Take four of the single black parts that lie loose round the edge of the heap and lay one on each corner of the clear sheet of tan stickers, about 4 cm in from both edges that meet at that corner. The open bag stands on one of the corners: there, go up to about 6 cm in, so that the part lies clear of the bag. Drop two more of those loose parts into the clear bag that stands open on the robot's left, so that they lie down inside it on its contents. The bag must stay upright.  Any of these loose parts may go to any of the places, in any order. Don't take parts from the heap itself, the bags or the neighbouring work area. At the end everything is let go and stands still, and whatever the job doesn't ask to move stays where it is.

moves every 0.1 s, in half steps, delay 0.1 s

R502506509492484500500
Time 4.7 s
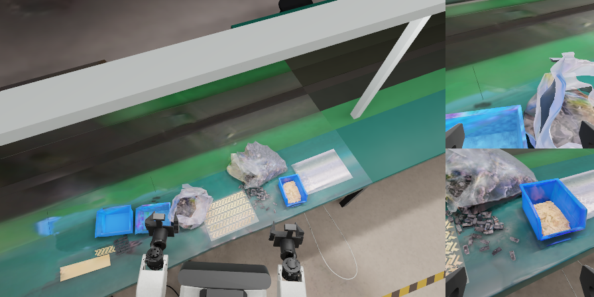C560 R574820341507540591600499493089e560804184 L446817350503537593600501497089e446805191

R506514514486470498500 L498496501
R516512524485464495500 L498496501
R528510525484466491500 L499496502
R516512524483464493460
R514512523484464491460
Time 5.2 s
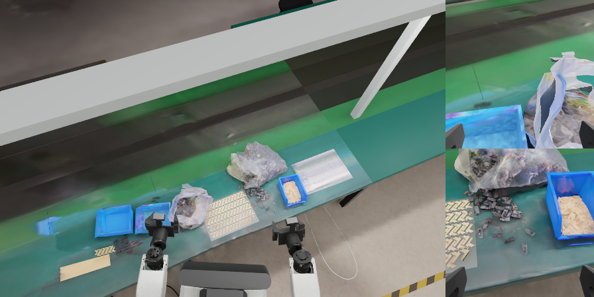C560 R574823344483551584598500520082e579804191 L446817350503537593600501497089e446805191

R516514524484464491460
R516514524484462489479
R519514527485462487495e626466573
R519514527483462487500e625460579
R519514527484460485500e620454588
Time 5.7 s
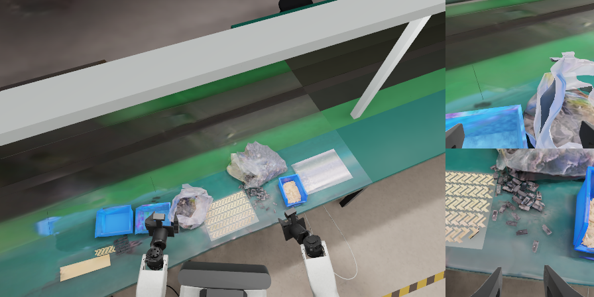C560 R574828349462563568587499549032e605800205 L446817350503537593600501497089e446805191

R522512530484458483500e614448595
R526512533486458483500e604444598
R527510535487458481500e591444600
R528508538489462480500e575446600
R525504537491462481500e559450597
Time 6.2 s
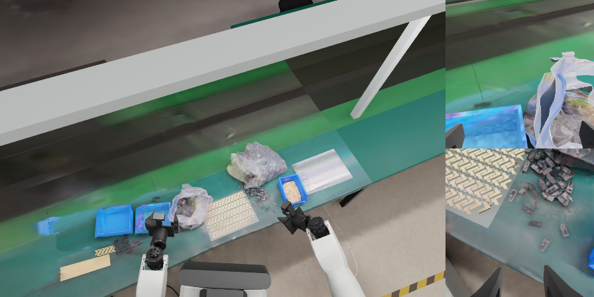C560 R574833353450575543566501575032e626790224 L446817350503537593600501497089e446805191

R521506535493460481500e545454593
R523508536494460479500e534460589
R522508538494460479500e524466587
R520508537494458479500e516470586
R518510537494456477500e508472586
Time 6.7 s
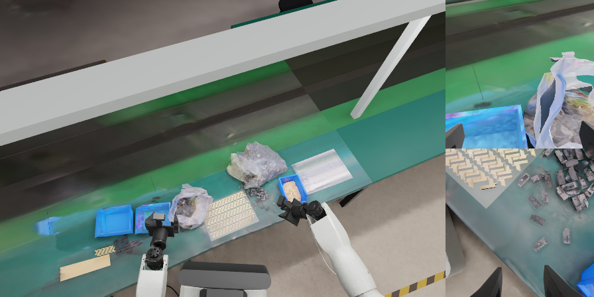C560 R575838357450584522540500592032e634783243 L446817350503537593600501497089e446805191

R516510536497456476500e501476586
R516512536499456477500e494478582
R514512536499456477500e489484578
R512510535500458479500e486488569
R505510533501462482500
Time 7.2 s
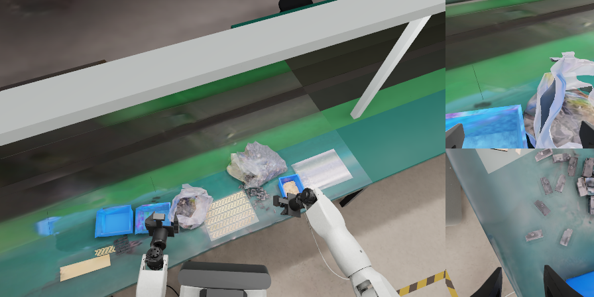C560 R578843362462592502505500600032e633778259 L446817350503537593600501497089e446805191

R499512525503464482500
R499516516503464482500
R498516508503480490500
R494512507
R495512503
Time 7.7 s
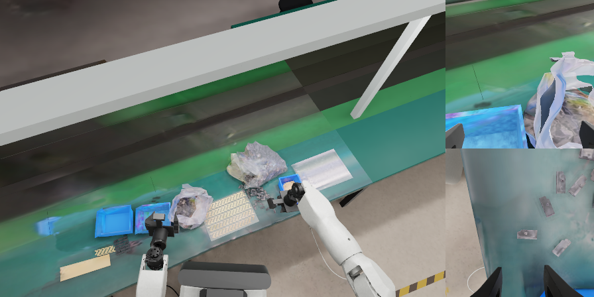C560 R577848365475597494478500598032e630777269 L446817350503537593600501497089e446805191

R498516499
R497516497
R495518496
R495516494
R497512495
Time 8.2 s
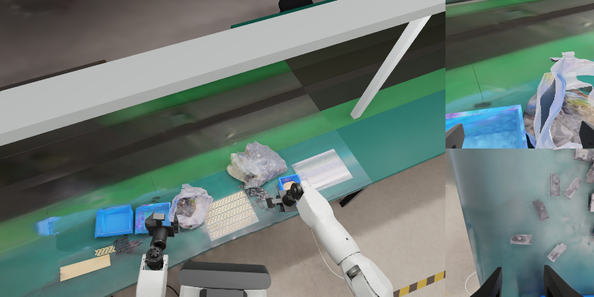C560 R576850366474597495479499598032e629778269 L446817350503537593600501497089e446805191

R499506496
R501504498
R502504499
R502504499
R501502496
hold
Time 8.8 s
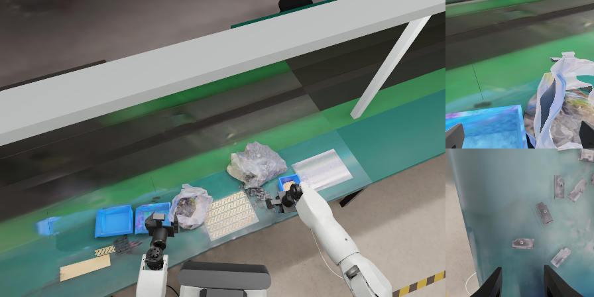C560 R576851365474597495479500598032e628779269 L446817350503537593600501497089e446805191

hold
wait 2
R496506501
R493510502
R487512500
R487512500499498502500
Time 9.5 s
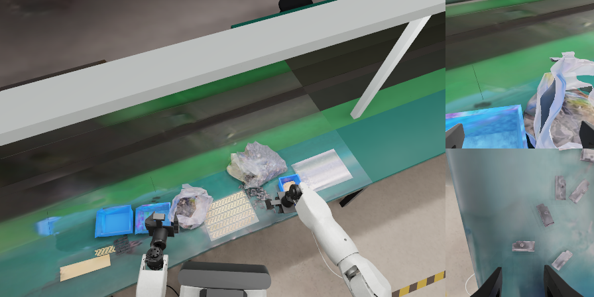C560 R575852365474597495479499598032e628779269 L446817350503537593600501497089e446805191

R489514501
R490514499
R494508500
R496502501
hold
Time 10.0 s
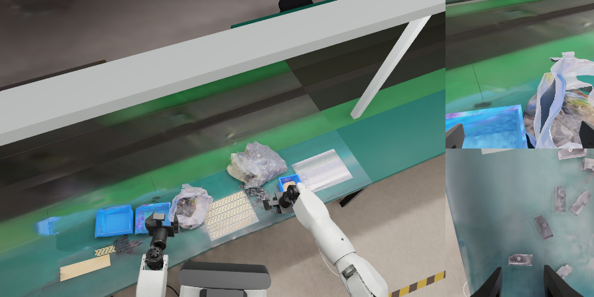C560 R573855366474596495478499598032e626781270 L446817350503537593600501497089e446805191

hold
R497508497
R493516494
R494514492
R494512492
R497510497
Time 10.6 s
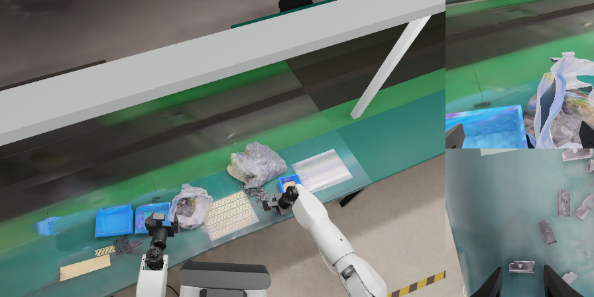C560 R572857365474596495478499598032e625781269 L446817350503537593600501497089e446805191

R498512499
R495514496
R496516493
R496514493
R496512493
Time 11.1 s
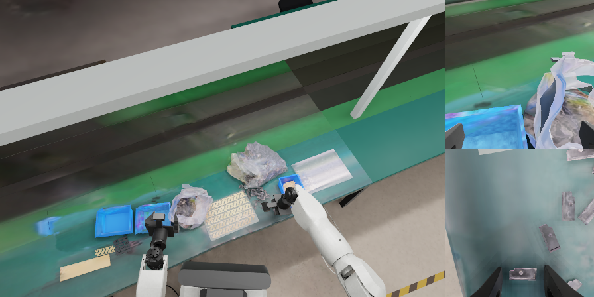C560 R572858365474596495478499598033e625782269 L446817350503537593600501497089e446805191

R498512493
R498512493
R497512495
R495512494
R498512493
R497510495
R497510495
R498510493
R498510493
R497510495
R497510495
R498510493
R497510495498498499485
R497510495498498499485
R496510499502500501492
R494510505
R494510505
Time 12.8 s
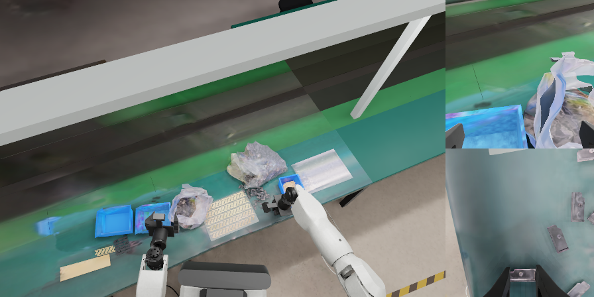C560 R572858363474596492477502597020e625782269 L446817350503537593600501497089e446805191

R494510505
R496496507
R497480510
R497460510504500499480
R501442504501500498480
R505456504500500500481
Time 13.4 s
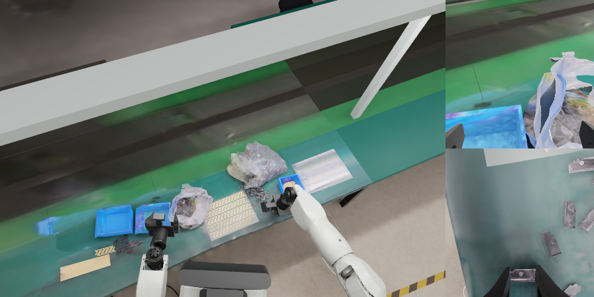C560 R570856363474596494477500597019e625782269 L446817350503537593600501497089e446805191

R508474509502500501481
R505488506502500501481
R505492506
R503492503
R503492503
R503494503
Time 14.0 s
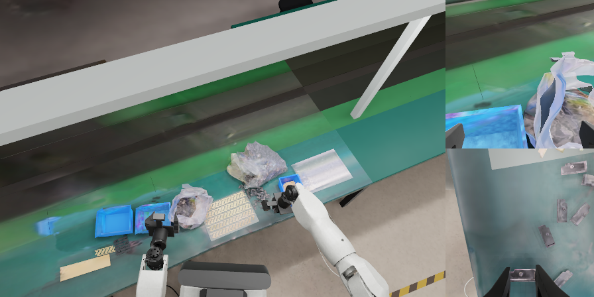C560 R571852364474596494477500597019e626780269 L446817350503537593600501497089e446805191

R501494502
R499496502
hold
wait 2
R472490496
R445482490
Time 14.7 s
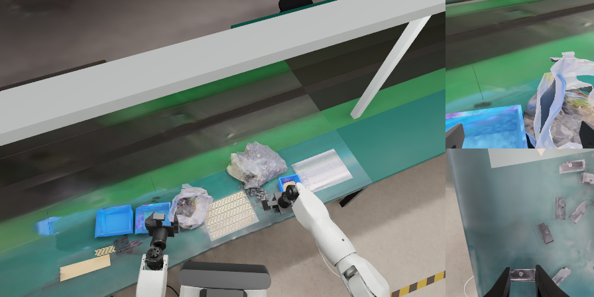C560 R571851364474596494477500597019e626780269 L446817350503537593600501497089e446805191

R442482491
R434490491500496500490
R428494489
R418492488
R440492492
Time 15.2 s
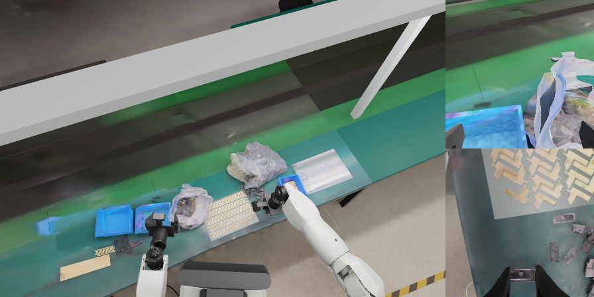C560 R557848361475597494477500597019e623782271 L446817350503537593600501497089e446805191

R444502492
R442512491500498500490
R440514490
R440510490
R464506495
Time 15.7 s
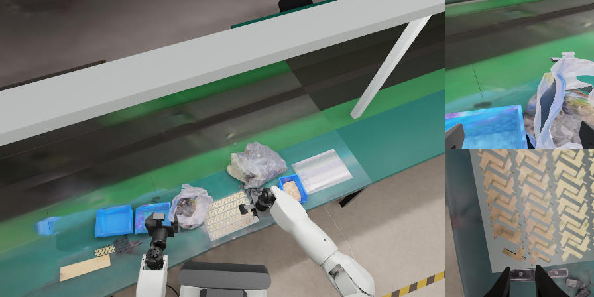C560 R544849359475596493475500597019e618786273 L446817350503537593600501497089e446805191

R481514501
R487522500
R488524498
R489522497
R487518496
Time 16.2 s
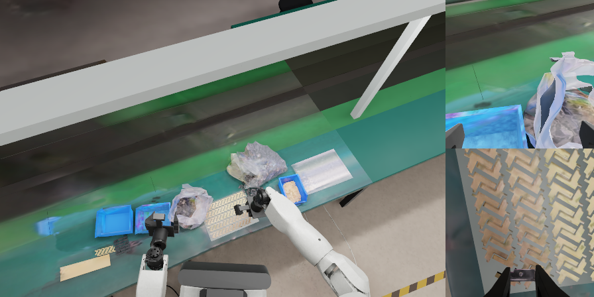C560 R540852359474596494475499597019e614787274 L446817350503537593600501497089e446805191

R489520495
R491522495
R490522493
R490518493
R493512494498498499514
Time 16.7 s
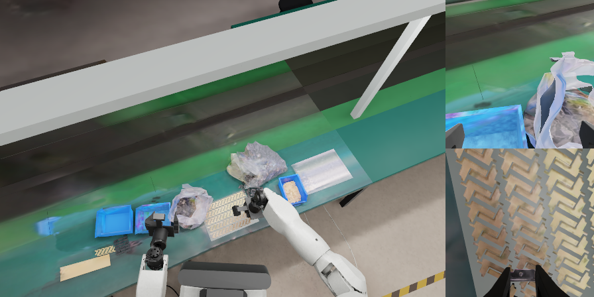C560 R538855359474596494475499597019e613789274 L446817350503537593600501497089e446805191

R497508497500498500511
R499506498500500500509
R499504498
R499504498
R499504498
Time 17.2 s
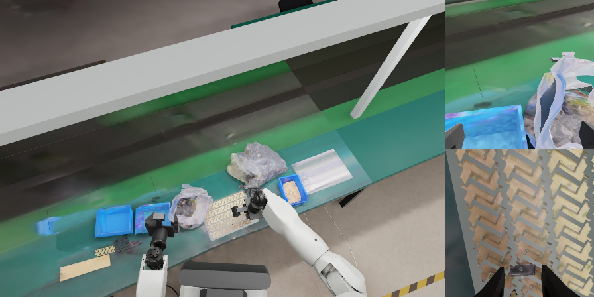C560 R537856359474596494474500597029e612789274 L446817350503537593600501497089e446805191

R499504498
hold
hold
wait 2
R507476504499498502486
R516454509499498504486
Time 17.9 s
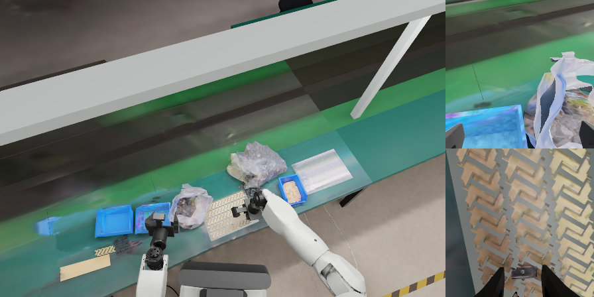C560 R537856358474596493474500597026e612789274 L446817350503537593600501497089e446805191

R538450520498498508493
R562456535500498508500
R567470535500500506500
R568484531498500506500
R566492530498498508500
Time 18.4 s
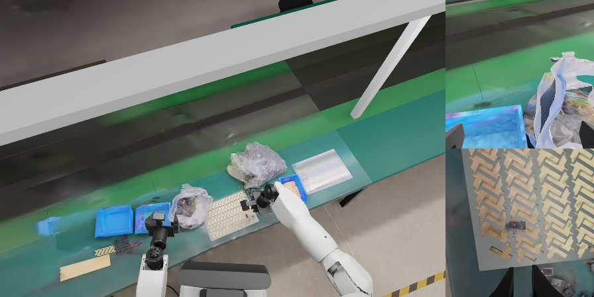C560 R546847363468594491473499596014e617785274 L446817350503537593600501497089e446805191

R563496527498498508500
R559502526498500506500
R553504526498500506500
R544506521
R535504517499500504500
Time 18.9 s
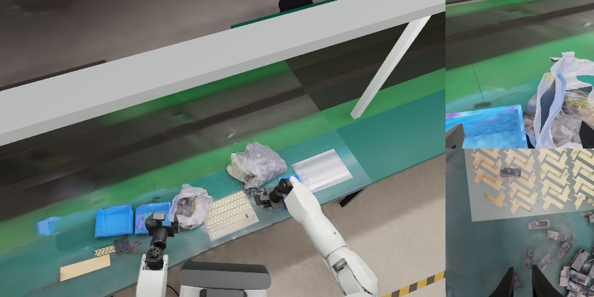C560 R559849369462592489471500596014e619783275 L446817350503537593600501497089e446805191

R514506510
R501510504
R491510502
R489510501
R490510499
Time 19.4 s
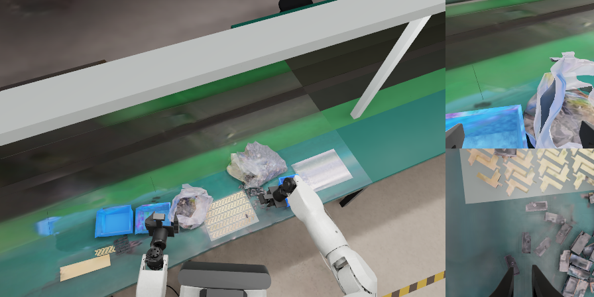C560 R562851370461591489472500596014e619783276 L446817350503537593600501497089e446805191

R492512498
R492512498
R494508498
R497504497
hold
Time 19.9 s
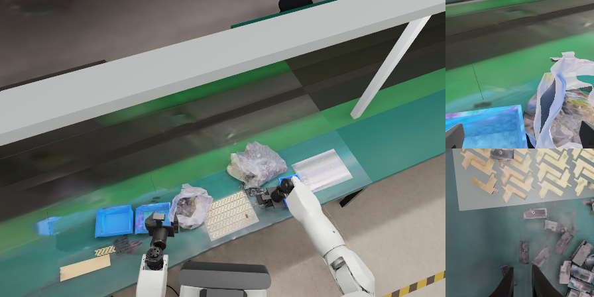C560 R560853370461591489472499596014e618784276 L446817350503537593600501497089e446805191

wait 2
R496504499
R492508498500502500500
R488512498500504500500
R485514495498506499500
R485514495
R489510497500504500500
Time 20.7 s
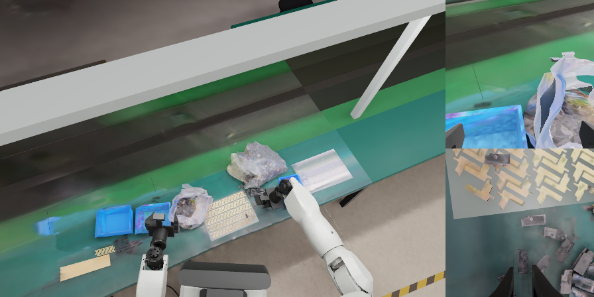C560 R558855370460591490474500596014e617785276 L446817350503537593600501497089e446805191

R496504499
hold
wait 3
R496506501
R493512502
R492514500
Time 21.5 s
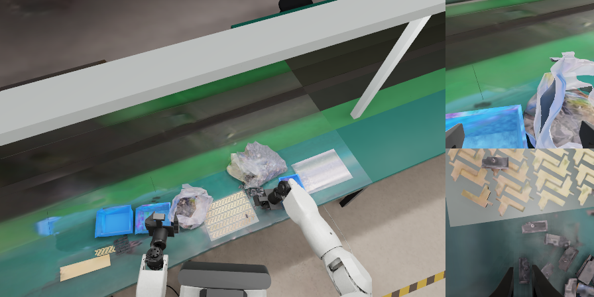C560 R557857370460591490475500597014e616786275 L446817350503537593600501497089e446805191

R491518495
R493512496499500502493
R497508497500500500493
R496508499
R496508499
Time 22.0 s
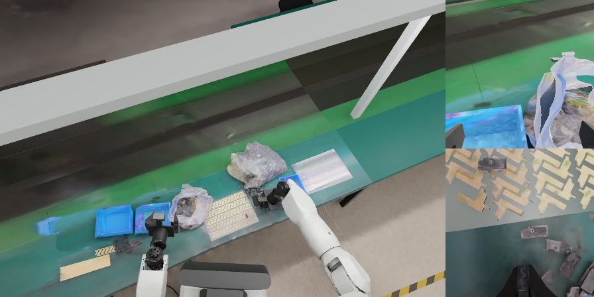C560 R556858370460591490476500597008e615786276 L446817350503537593600501497089e446805191

R496508499
R496508499
R498494501
R499480504
R499460502500500500492
R500440500498498501492
R504456501500500500493
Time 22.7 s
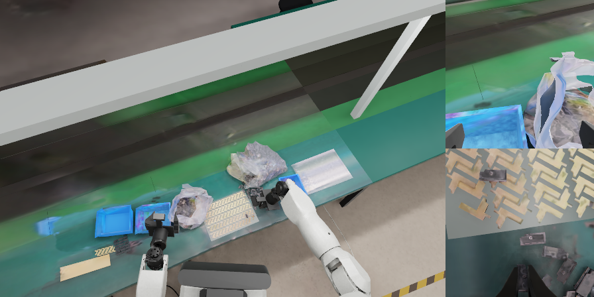C560 R554855369460591490475500597007e615786275 L446817350503537593600501497089e446805191

R510476507
R507488504
R506492502
R504492501
R504494501
R503494503
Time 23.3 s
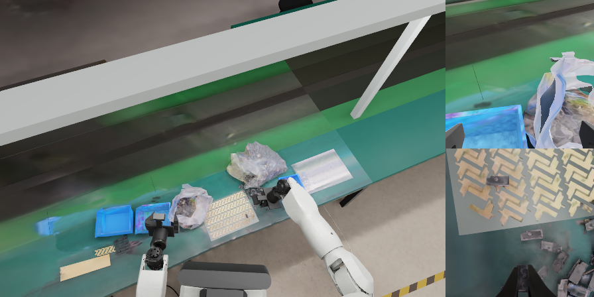C560 R555851369460591491476499597007e617785275 L446817350503537593600501497089e446805191

R501496502
hold
hold
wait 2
R474492511500510500493
R446482521500520500493
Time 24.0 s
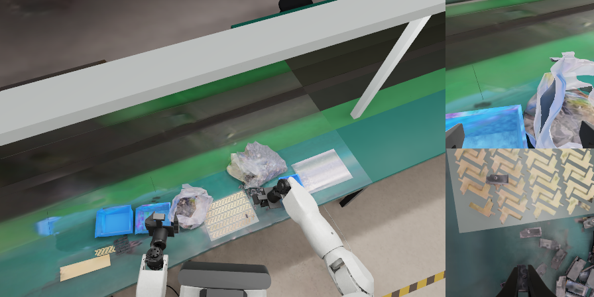C560 R556851370461591491477500597007e617785276 L446817350503537593600501497089e446805191

R449484516499514502493
R435486520501512504493
R434494526501520502493
R431494527502522501493
R428504524499520502493
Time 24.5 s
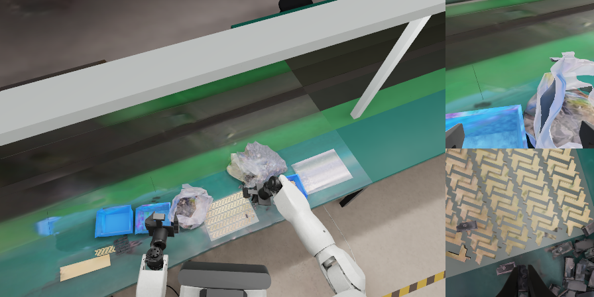C560 R543848375460591497494500600007e610787278 L446817350503537593600501497089e446805191

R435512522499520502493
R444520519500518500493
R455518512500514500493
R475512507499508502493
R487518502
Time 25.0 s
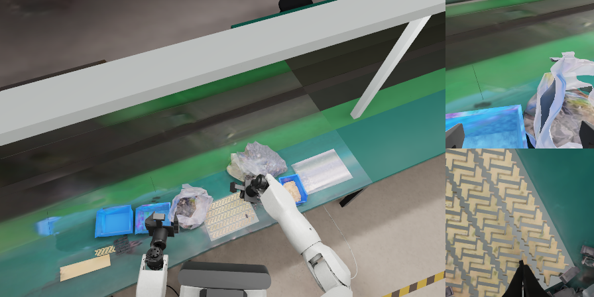C560 R530850380459591504509500600001e601791281 L446817350503537593600501497089e446805191

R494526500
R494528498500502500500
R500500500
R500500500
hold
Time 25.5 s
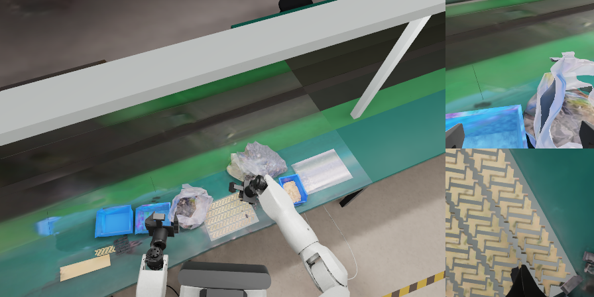C560 R530853380459591504511500599000e599792281 L446817350503537593600501497089e446805191

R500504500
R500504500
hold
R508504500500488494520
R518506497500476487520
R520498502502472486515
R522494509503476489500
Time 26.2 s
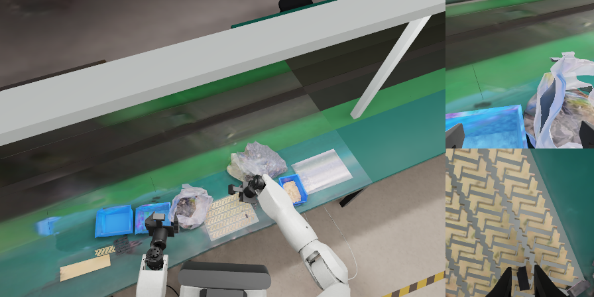C560 R530854379463593499499500600018e599790283 L446817350503537593600501497089e446805191

R521496506501482490500
R521498506501482490500
R517500499503480490500
R515500500503482490500
R512500502502490494500
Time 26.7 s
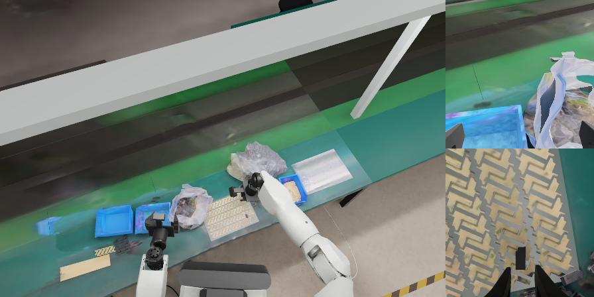C560 R534853379472596495481499598019e601787288 L446817350503537593600501497089e446805191

R505498504
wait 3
R500504500500502500500
R496510499
R495516496500504500500
R493518496500506500500
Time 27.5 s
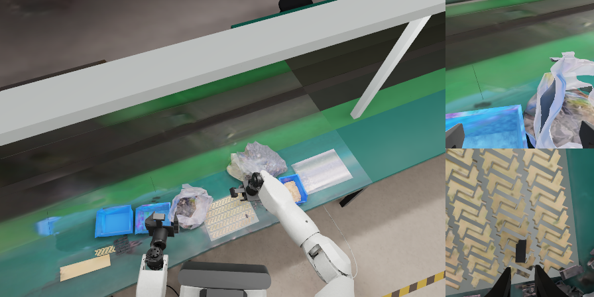C560 R536853380474596496479499598019e601786288 L446817350503537593600501497089e446805191

R493516494
R492512493
R493506496
R494504498
R494504498
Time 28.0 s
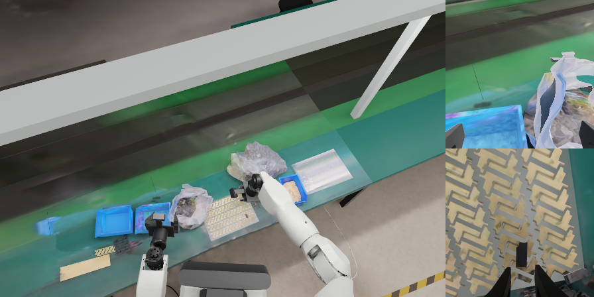C560 R536855380474596496481499598019e601787288 L446817350503537593600501497089e446805191

R494504498
R497502497
hold
R499502498
hold
hold
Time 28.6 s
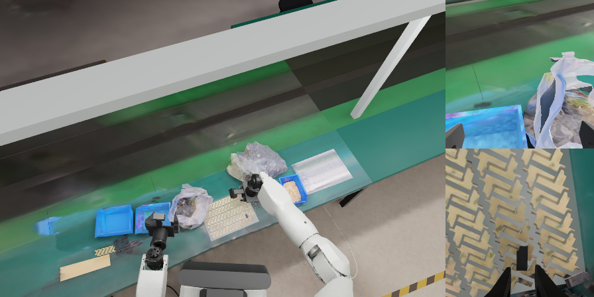C560 R535856379474596496481499598019e601787288 L446817350503537593600501497089e446805191

hold
R494502498
R487506496500502500500
R487508496
R489510497
R493512496
R497516497
R499512498498500499489
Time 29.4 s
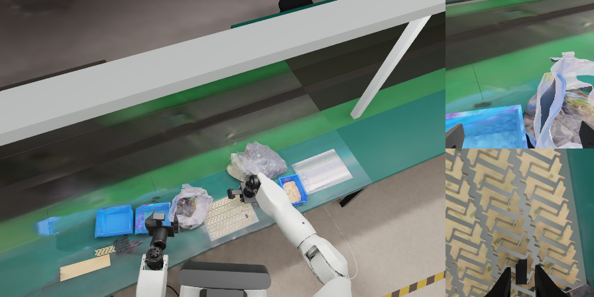C560 R533857379474596497483498598019e599788288 L446817350503537593600501497089e446805191

R499508498498500499489
R498506499500500500495
R499504502
R502504501
R502504501
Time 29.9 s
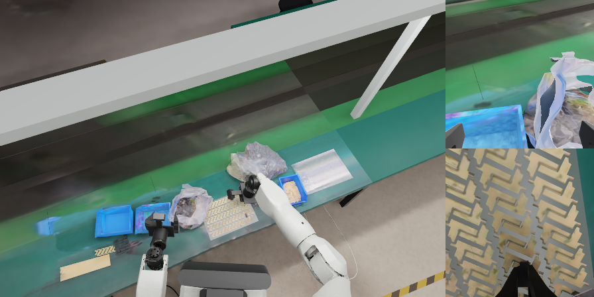C560 R532858379474596496483500598008e599788288 L446817350503537593600501497089e446805191

R502504501
R501492502
R501480502
R501458502500500500492
R500440500500500500492
R503452503502500501493
R506472508
R505488504
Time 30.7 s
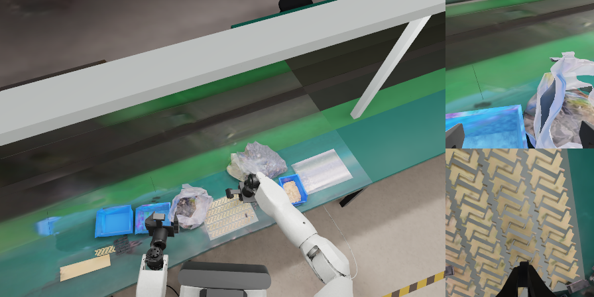C560 R531852378474596496482499598007e600787288 L446817350503537593600501497089e446805191

R504492501
R502492501
R504494501
R502496501
hold
R498496501
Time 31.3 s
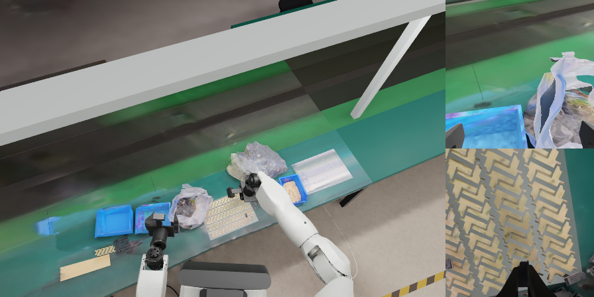C560 R532851378474597496483499598007e601787288 L446817350503537593600501497089e446805191

hold
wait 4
R479484485499502504493 L499500481
R459466471497506510493 L496500463
R459470471499504510493 L498502464
R462478468498504508493 L498506466
